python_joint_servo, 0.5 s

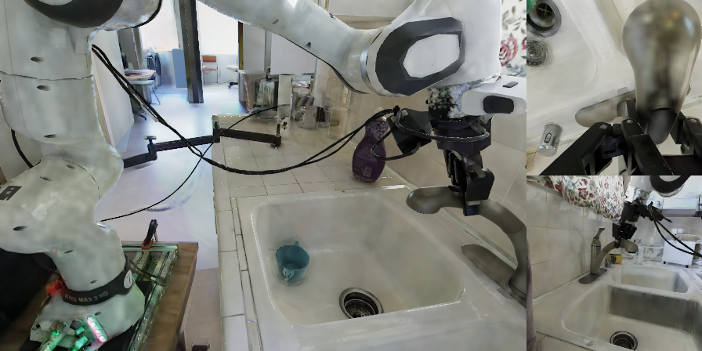R joints -2 10 2 -104 -9 133 22, 692 -20 179, 33 -10 -94, 27 96 0, 31. Camera 322 -408 433, 3 88 -47, 100 -2 3
arm.servo_j([-0.038, 0.166, 0.038, -1.821, -0.164, 2.328, 0.380])
arm.gripper.move(0.031)

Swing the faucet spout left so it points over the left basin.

arm.servo_j([0.106, 0.320, 0.023, -1.584, -0.324, 2.126, 0.983])
arm.gripper.move(0.000)
